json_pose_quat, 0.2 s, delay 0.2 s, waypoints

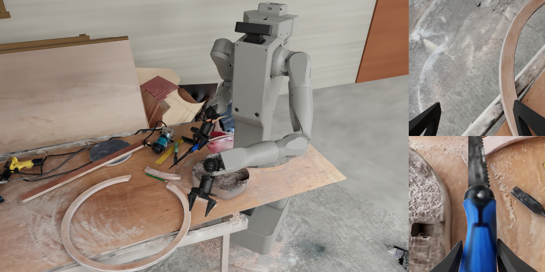R 305 -220 113, 58 -17 -80, -26 -97 2, 33. L 779 43 161, 65 1 -76, 2 -100 0, 73. Base. Head 8 58. Camera 1754 575 1320, -73 -38 -56, -46 89 0
{"right": {"position": [0.305, -0.220, 0.113], "rotation": [0.049, 0.940, -0.120, 0.315], "gripper": 0.033}, "left": {"position": [0.779, 0.043, 0.161], "rotation": [0.005, -0.938, -0.006, -0.346], "gripper": 0.073}, "base": [0.000, 0.000, 0.000], "head": [0.138, 1.010]}

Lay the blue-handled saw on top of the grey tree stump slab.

{"right": {"position": [0.313, -0.171, 0.113], "rotation": [0.024, 0.945, -0.070, 0.319], "gripper": 0.000}, "left": {"position": [0.779, 0.043, 0.160], "rotation": [0.005, -0.938, -0.008, -0.346], "gripper": 0.074}, "head": [0.138, 1.003]}
